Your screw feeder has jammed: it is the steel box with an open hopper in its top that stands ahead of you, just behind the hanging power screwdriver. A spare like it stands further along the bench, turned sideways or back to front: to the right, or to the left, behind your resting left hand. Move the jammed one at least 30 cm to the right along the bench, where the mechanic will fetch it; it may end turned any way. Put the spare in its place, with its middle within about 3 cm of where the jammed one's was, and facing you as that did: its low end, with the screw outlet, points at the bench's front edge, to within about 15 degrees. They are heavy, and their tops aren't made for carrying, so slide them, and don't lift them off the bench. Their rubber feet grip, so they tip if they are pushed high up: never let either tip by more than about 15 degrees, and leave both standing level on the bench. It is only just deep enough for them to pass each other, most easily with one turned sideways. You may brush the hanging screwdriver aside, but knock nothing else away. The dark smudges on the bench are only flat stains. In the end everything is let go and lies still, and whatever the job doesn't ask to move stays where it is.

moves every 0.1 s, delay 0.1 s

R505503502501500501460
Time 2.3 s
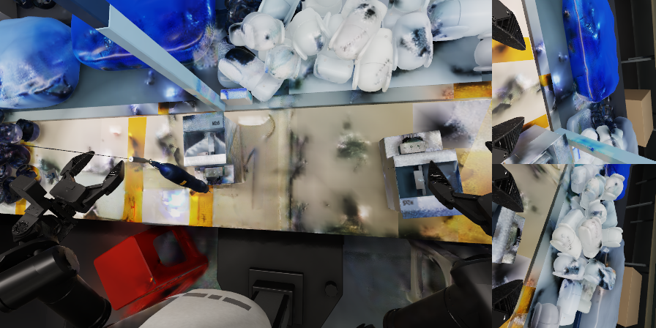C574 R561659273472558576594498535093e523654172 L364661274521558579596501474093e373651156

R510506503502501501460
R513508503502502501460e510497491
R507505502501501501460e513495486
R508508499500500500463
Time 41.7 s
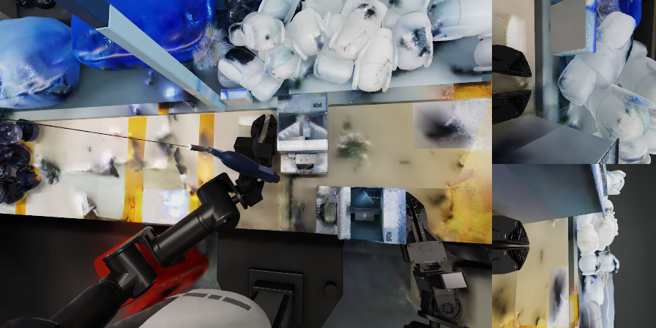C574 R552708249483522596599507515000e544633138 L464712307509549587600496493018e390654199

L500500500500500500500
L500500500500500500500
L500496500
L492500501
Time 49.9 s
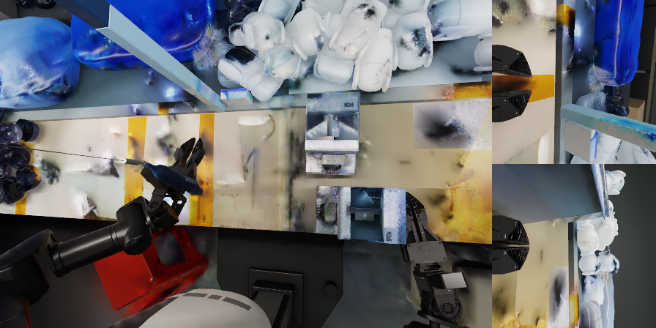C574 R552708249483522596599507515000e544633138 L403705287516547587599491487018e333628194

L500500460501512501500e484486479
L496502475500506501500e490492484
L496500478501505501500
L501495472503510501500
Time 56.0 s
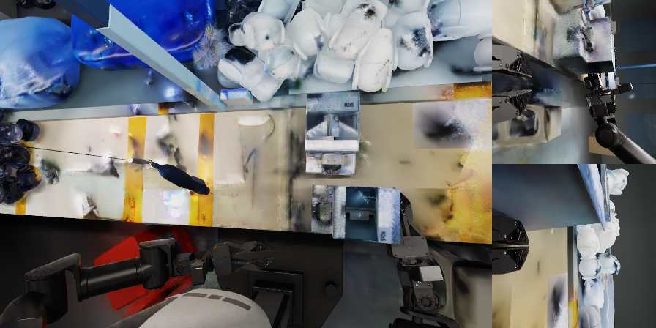C574 R543708252489523597599506509000e541633135 L466708204597522513512506401018e342639183

R469498501501497501500e487504495
R468498502501496501500
R468499502500496501500
R463500502500495502500e492503497
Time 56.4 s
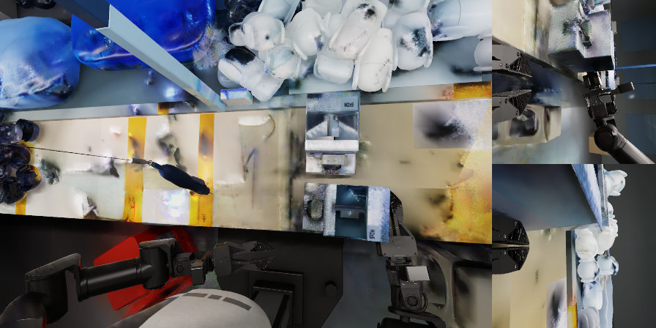C574 R540707252491523597600505508000e537634133 L466708204597522513512506401018e342639183

R460499502501495502500
R464499501501496502500
R466500501500495502500
R465500501500494501500
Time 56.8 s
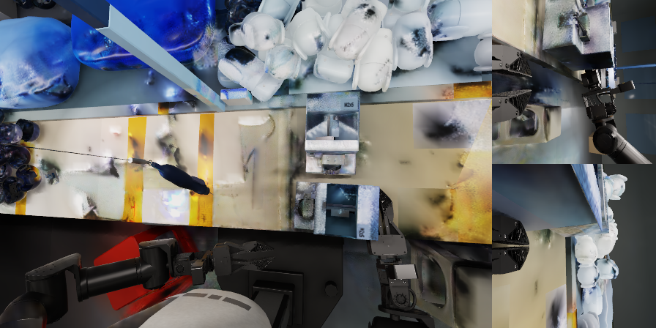C574 R533707253490522597599506508000e535634132 L466708204597522513512506401018e342639183

R464499501500494501500
R456500502500492501500e492503499
R457499501501492502500
R437500503501489502500e489505499
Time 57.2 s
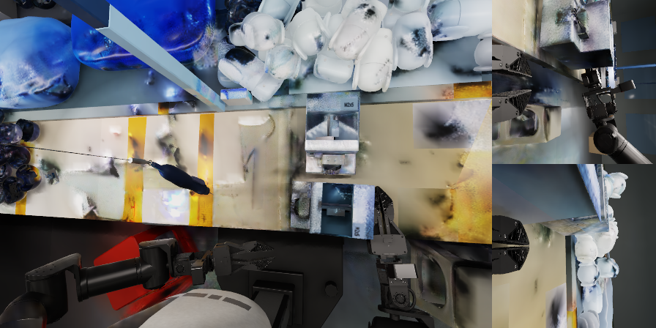C574 R531707253490522597599505509000e535634132 L466708204597522513512506401018e342639183

R450500502500492503500
R425501506500488503500e485508500
R444499504501492503500
R462499502501495502500
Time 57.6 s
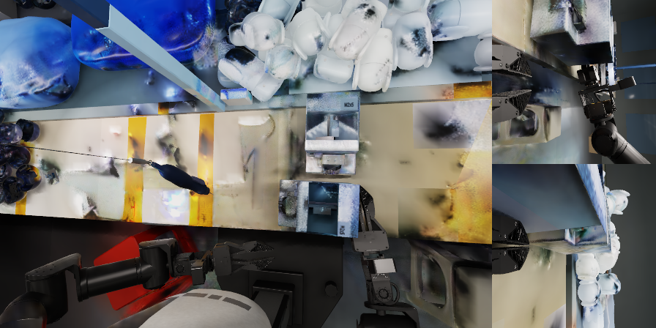C574 R518708254484523596599506515000e532636132 L466708204597522513512506401018e342639183

R473499504
R468498504501496501500
R463498502500495502500
R463498502500496502500
